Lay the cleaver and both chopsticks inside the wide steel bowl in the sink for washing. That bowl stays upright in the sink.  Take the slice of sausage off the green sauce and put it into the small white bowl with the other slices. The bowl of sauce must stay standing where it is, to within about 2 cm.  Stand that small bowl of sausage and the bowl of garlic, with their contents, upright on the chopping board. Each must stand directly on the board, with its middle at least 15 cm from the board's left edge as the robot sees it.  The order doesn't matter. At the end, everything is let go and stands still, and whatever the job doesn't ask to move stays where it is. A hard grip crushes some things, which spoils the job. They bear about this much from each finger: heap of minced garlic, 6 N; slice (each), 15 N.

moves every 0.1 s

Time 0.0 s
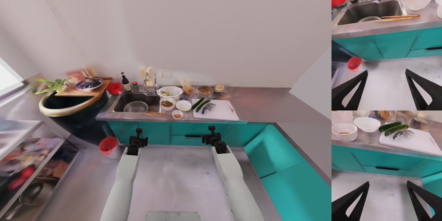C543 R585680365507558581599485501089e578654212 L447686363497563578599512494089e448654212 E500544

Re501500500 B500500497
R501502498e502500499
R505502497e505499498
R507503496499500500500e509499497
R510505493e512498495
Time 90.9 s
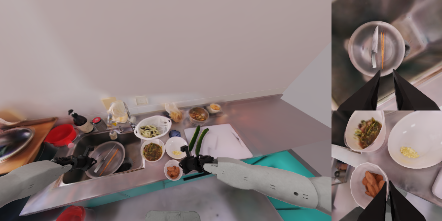C543 R523675309450582528582534546006e647607250 L374690321514591540595500468029e355564223 E500544

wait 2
R509494506
R518488512
R528486519501502499494
R533488523501503499494
R533489520500503499494
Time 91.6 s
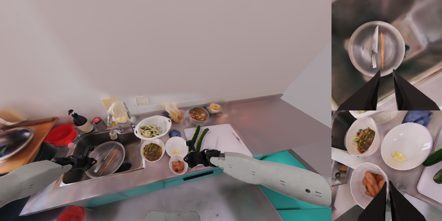C543 R531670315450581529582535545006e652602249 L374690321514591540595500468029e355564223 E500544

R522495512
R524498514500503499494
R527500516500504500494
R533500520500505500494e510491488
R529501518501505498494e508494490
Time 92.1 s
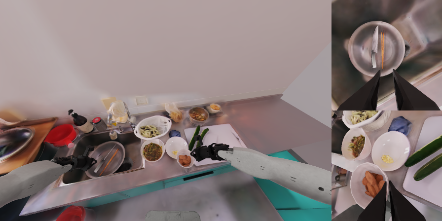C543 R545666324452581533585534540006e657596245 L374690321514591540595500468029e355564223 E500544

R528504516500505498494
R528506512498505500494
R533504517499506500494
R529502516500505499494
R529502518500505499494
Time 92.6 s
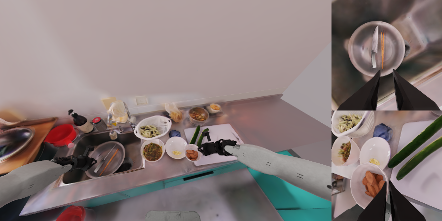C543 R558668330455582536588534533006e660592242 L374690321514591540595500468029e356564223 E500544

R528502518500505500494
R533501521500506499494
R527500517500505499494
R528500518500505499494
R529501519500505500494e503498494
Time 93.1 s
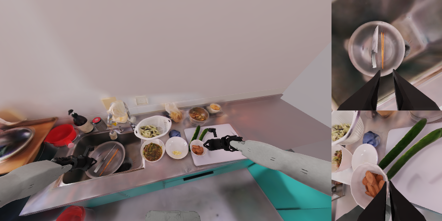C543 R570667338458582539590534526006e662589240 L374690321514591540595500468029e356564223 E500544

R534502521500506500494e503499493
R528504514500505499494
R528508510499505498494
R529504515499505500494
R534502520499506500494
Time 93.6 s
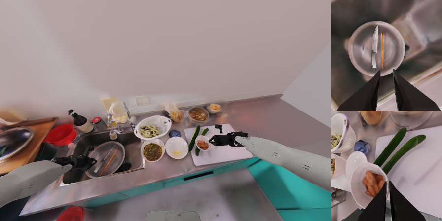C543 R583668346461582542592535518006e663588239 L374690321514591540595500468029e356564223 E500544

R528501517500505499494
R528499517501505499494
R528500518500505500494
R534501521500506500494
R528500518500505499494
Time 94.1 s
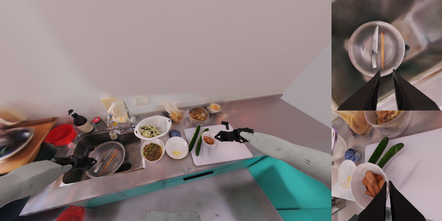C543 R597669354465582546593534510006e663587239 L374690321514591540595500468029e356564223 E500544

R527499517500505499494
R528499518500505500494
R534500522500506500494
R527500517500505500494
R524499517500505500494e497505502
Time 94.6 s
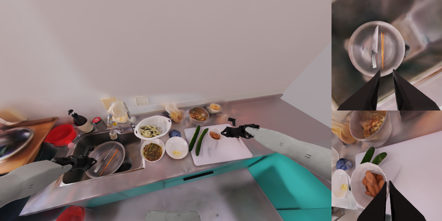C543 R611669362470582548594533503006e663586240 L374690321514591540595500468029e356564223 E500544

R524500518500505501494e496507503
R530503520500506500494
R525507512499504499494
R525504513499504499494
R526500519500505501494
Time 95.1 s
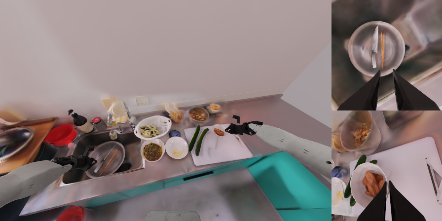C543 R623669370473582550594534495006e661588243 L374690321514591540595500468029e356564223 E500544

R531499523501506500494
R525499517501505500494
R524504515500504500494
R525510517499504500494
R529514521500505499494
